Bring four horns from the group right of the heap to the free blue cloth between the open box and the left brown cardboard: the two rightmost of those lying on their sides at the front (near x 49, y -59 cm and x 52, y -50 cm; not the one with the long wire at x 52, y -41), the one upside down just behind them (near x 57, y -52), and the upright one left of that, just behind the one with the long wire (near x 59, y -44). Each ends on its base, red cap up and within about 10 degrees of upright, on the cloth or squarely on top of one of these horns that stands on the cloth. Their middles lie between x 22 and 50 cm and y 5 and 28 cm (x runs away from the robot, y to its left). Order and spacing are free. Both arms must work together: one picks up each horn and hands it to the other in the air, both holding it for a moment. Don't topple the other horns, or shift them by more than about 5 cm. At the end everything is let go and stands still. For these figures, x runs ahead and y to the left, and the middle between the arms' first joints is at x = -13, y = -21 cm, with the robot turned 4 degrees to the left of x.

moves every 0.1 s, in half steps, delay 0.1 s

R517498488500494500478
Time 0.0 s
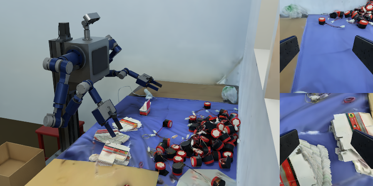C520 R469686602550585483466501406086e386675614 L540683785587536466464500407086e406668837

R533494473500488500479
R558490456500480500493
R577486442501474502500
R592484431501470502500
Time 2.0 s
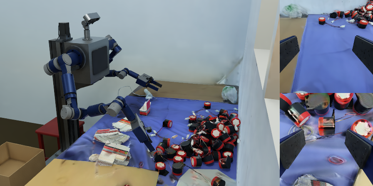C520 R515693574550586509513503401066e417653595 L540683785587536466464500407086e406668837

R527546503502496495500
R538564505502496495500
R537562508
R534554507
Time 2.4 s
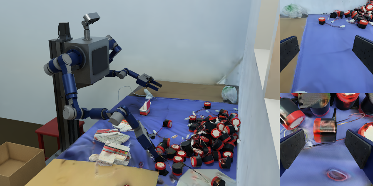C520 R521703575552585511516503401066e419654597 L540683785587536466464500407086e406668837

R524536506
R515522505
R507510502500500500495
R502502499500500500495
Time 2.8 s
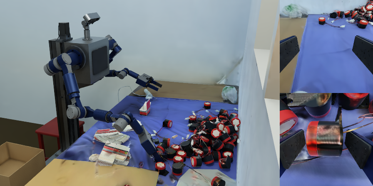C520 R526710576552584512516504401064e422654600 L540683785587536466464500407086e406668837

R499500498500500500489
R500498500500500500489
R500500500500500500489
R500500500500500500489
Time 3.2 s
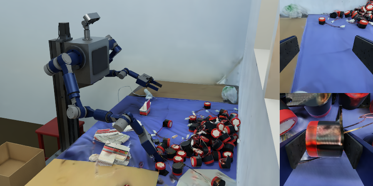C520 R526711576552585512516504401050e423653600 L540683785587536466464500407086e406668837

R500500500500500500489
R500500500500500500489
R500500500500500500489
R500500500500500500489
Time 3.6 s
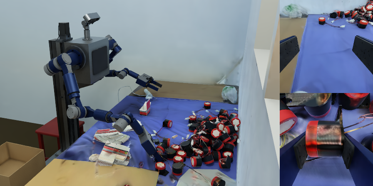C520 R526711576552584512516503401040e423653600 L540683785587536466464500407086e406668837

R500500500500500500495
R500488500500500500495 L501496485494502500488
R500474500500500500495 L503494467485502501488
R500454500500500500505 L503486437473504501500
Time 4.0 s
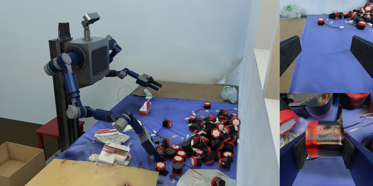C520 R526709576552585512516504401040e423653600 L540682782587535465463497407078e407669836

R502438499 L505478413462508501500
R505426519505502496500 L502468393454510508500
R507420544510504492500 L496460378448512515500
R511434571517508489500 L495460374451516524500
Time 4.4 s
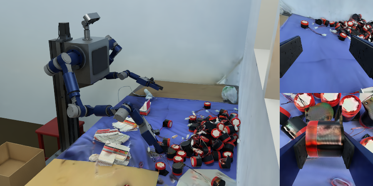C520 R527695579554583513515506401040e424652599 L540677762583526450459468415076e412673829

R512450591523510487500 L496460376456516531500e576532462
R513462602524510485500 L496460378464516541500
R514468603524510485500 L497462380471518549500
R515474605524510485500 L496460384479514552500
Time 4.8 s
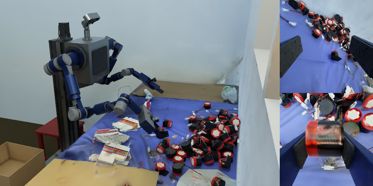C520 R529684599563574522508522403040e422659607 L539670735568529433465432435076e429679817

R515476605524512485500 L495456387484512557500
R515480605526512484500 L496458389489512559500
R515482605526512484500 L495458393496510559500
R513484606524512485500 L496458395500506559500
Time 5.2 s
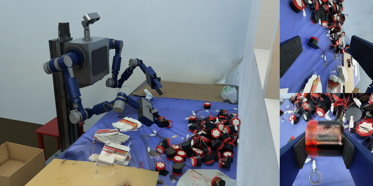C520 R533678622574561529503540408040e419667623 L537663711544548424495417445076e456675791

R515482605524510485500 L496460395502504559500
R514484603526510484500 L497458397502504559500
R513484600524512485500 L495460398505502560500
R510486588521510488500 L496482406506500545500
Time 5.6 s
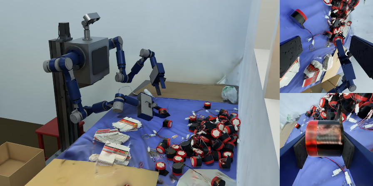C520 R536674644583546532501556417040e414673642 L536657688515564425533425443076e475657767

R511486577519508489500 L498504413504502528500
R508490559516506492500 L500518441501502515500
R506494545512506493500 L500522466
R502498523505502496500 L499512485
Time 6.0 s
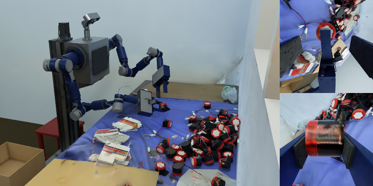C520 R538672659588535532501566425040e409674657 L536658673502567426546434441076e482644759

R500500506 L499504496
hold
hold
hold
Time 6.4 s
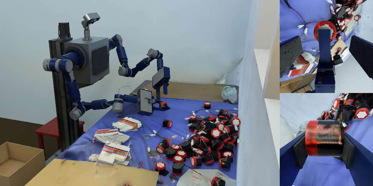C520 R538672661588534533502567426040e408673659 L536659672502567426546434441076e481644759

hold
L502508495
L507518489
L508534474
L507546459
L505542460
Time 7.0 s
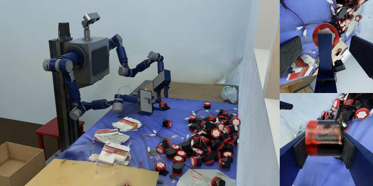C520 R538672661588534533502567426040e408673659 L537665667502567426546434441076e481644759

L502534463
L501522474
L500514483
L501506491499500498495
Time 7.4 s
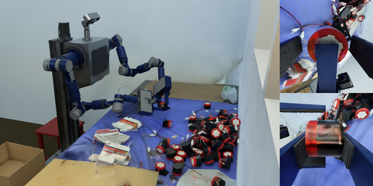C520 R538671661588534533502567426040e408673659 L537672660502567426547434441075e482643758

L499502498499500498495
L500500500500498500489
L500500500500500500489
L500500500500500500489
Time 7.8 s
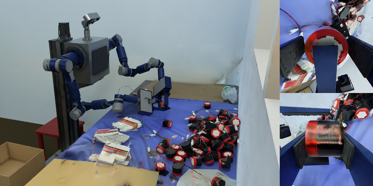C520 R538671661588534533502567426040e408673659 L537672660502567426546433441065e481643758

L500500500500500500489
L500500500500500500489
L500500500500500500489
L500500500500500500489
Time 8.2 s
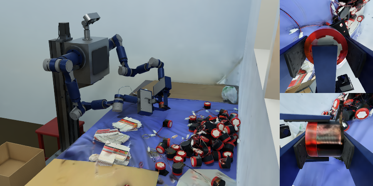C520 R538672661588534533502567426040e408673659 L537672660502567426546433441051e481643758

L500500500500500500495
R497500499500502500515 L500500500500500500495
R497500499500502500515 L500500500500500500495
R485496495501500502505 L500500500500500500505
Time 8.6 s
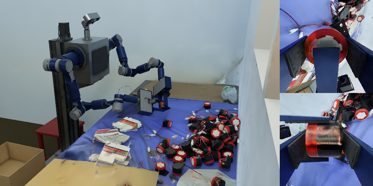C520 R538671661589534532501567426051e408674659 L537672660502567426546433441051e481643758

R471488489
R446478479
R425474474
R423482445497502510500 L499502522506506498500
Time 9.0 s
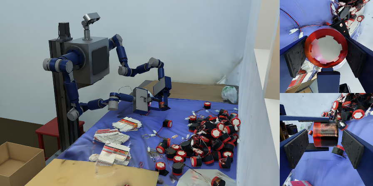C520 R530667658588534532501568426054e405675657 L537672660502567426546433441051e482643758

R425490416495506521500 L501504544509514495500
R451506394494508532500 L503508573512522491500
R477520383493510539500 L505510596517526488500
R493526381492510541507 L505512613521530486500
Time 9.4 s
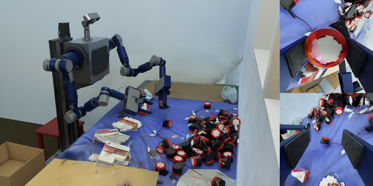C520 R517668639581551528485564425054e408675644 L537673672497573431534436431051e486644763

R501530380492510543508 L502514625522534486500
R507532383492510543500 L504512628522536486500
R510534386492510543500 L506512628522536486500
R513540389492510541500 L508514627522534486500
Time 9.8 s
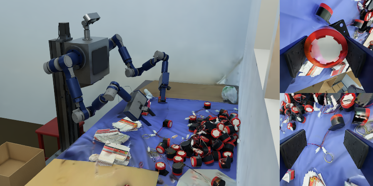C520 R517675613561577519460551424061e424665624 L538676699489584446507447416051e494647773

R514544391493510541500 L506516628522534486500
R520552425496508529500 L504516628524536485500
R525558457495506517500 L504518628524536485500
R518552485497502510500 L506522628522534486500
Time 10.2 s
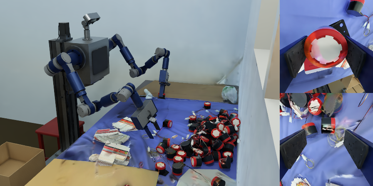C520 R521686594541590512444535425061e434652613 L539679726487593465476463410051e500648785

R513536500 L506524628522534486500
R507518502 L506530628522534486500
R503506501 L505534626522534486500
L504546622522534486500
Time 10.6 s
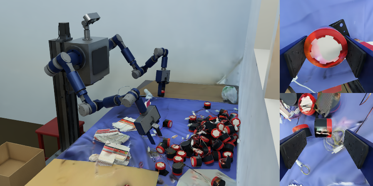C520 R523692593538592512443533425061e435651613 L540685754492598484449482416051e503652801

L502554618521532486500
L501572591516522490500e468534571
L501588561511514494500e460536555
L500578530506508498500
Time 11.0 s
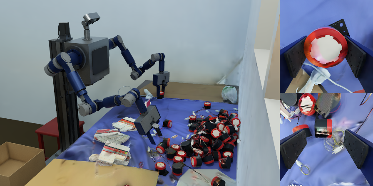C520 R523693593538592512443533425061e435651613 L541698776499600498431498427051e499658817

L499562509
L498542501
L498526501
L500512500
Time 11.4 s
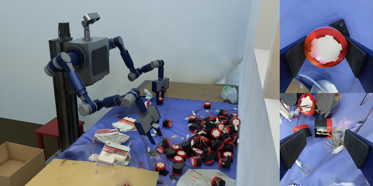C520 R523693593538592511443533425061e435651613 L541710778500600499430499429051e494662821

hold
hold
hold
R505508502 L500500500500500500524
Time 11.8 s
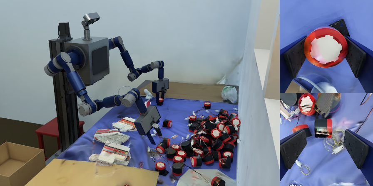C520 R523693593538592511443533425061e435651613 L541711778500600499430499429051e494663822

R510518505499500503500 L500500500500500500524
R515538507 L500482500500500500507
R522552509501498502500 L500466500
R517542507 L500434500
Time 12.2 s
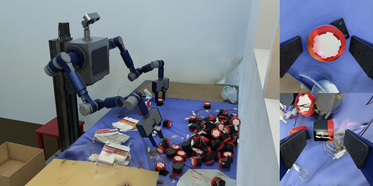C520 R526699594537592511443532424061e436650614 L541708778499600500429500429074e495662821

R512530504 L499406498
R511524502 L499400492
R508520504 L498402488
R508516504 L498428488
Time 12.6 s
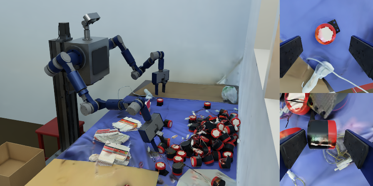C520 R529706595537592511443532424061e437650615 L540690777499600500429500429074e501656816

R507516502 L498454490
R504510501500500500495 L498478494
R500502500500500500495 L499494498
R500500500500500500489
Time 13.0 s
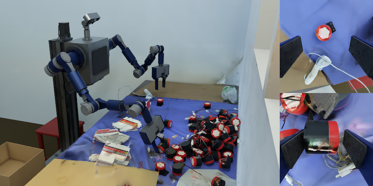C520 R530708596536592512443532424058e437650616 L540681776500600500429500430074e505652812

R500500500500500500489
R500500500500500500489
R500500500500500500489
R500500500500500500489
